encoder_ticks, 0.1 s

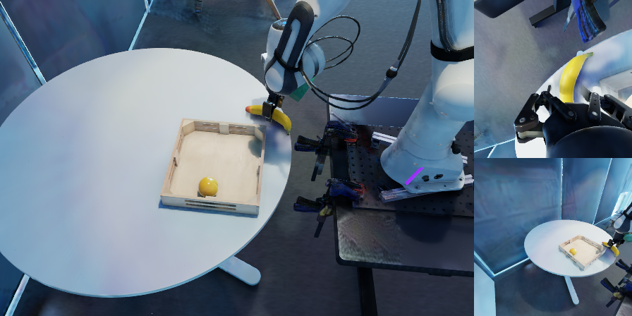R joints -23 30 -5 -143 15 172 -17, 383 -230 22, 0 0 -100, 41 91 0, 71. Camera 416 628 906, 7 -59 -80, -99 -11 0
1784,2385,1991,423,2215,4001,1852,71

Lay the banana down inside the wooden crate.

1781,2395,1995,428,2215,4005,1849,72
